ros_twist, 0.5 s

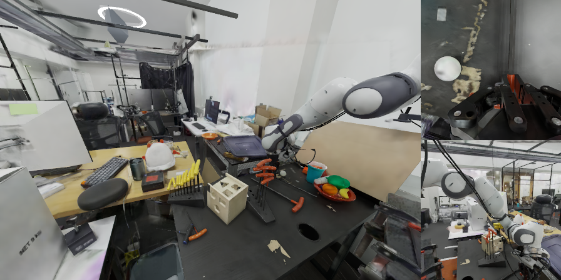R 612 -277 33, -20 -3 -98, 2 100 -4, 12. Camera 324 529 564, 71 -61 -35, -65 -76 1

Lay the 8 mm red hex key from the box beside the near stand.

twist: {linear: {x: 0.000, y: -0.001, z: 0.001}, angular: {x: -0.01, y: 0.00, z: -0.01}}
gripper: {position: 0.000}
